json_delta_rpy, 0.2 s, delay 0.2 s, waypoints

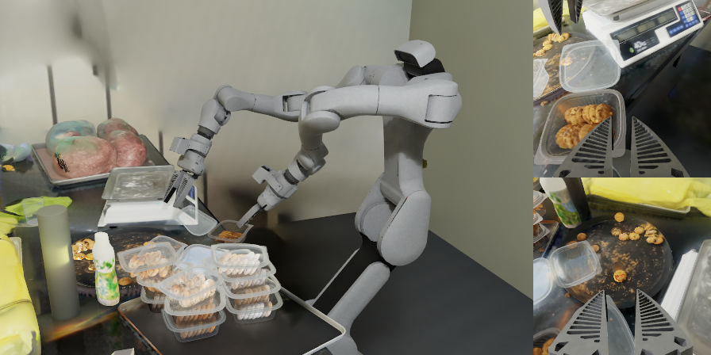R 413 -313 138, 52 27 -81, 45 -89 0, 49. L 180 -269 50, 58 -34 -74, -63 -76 -14, 29. Base. Camera 582 1454 859, -25 -90 -34, -96 27 0

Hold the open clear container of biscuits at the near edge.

{"right": {"rotation": {"roll": 0.3, "pitch": 0.2, "yaw": 0.0}, "grip": 0.41}, "left": {"position": {"x": -0.5, "y": 0.2, "z": -1.6}, "rotation": {"roll": 0.0, "pitch": -0.1, "yaw": 0.0}, "grip": 0.21}, "base": {"forward": -0.2, "left": 0.0, "turn_left": 0.0}}
